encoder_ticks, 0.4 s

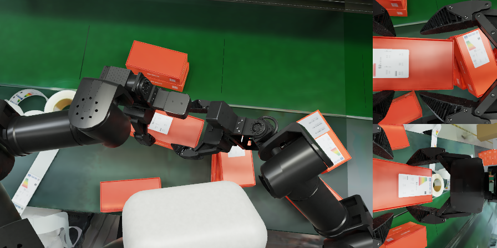R joints -20 -30 32 -139 -14 67 45, 356 55 264, 17 80 -57, 98 -21 0, 92. L joints -59 46 -67 -132 -15 68 -90, 364 97 239, -5 -25 -97, -98 21 0, 86. Camera 116 1 1126, 28 3 -96, 11 -99 0
1817,1711,2409,471,1891,2812,2560,92,1374,2571,1287,551,1872,2827,1021,86

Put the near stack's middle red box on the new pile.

1835,1708,2427,499,1904,2771,2551,92,1347,2579,1268,548,1918,2831,1057,69
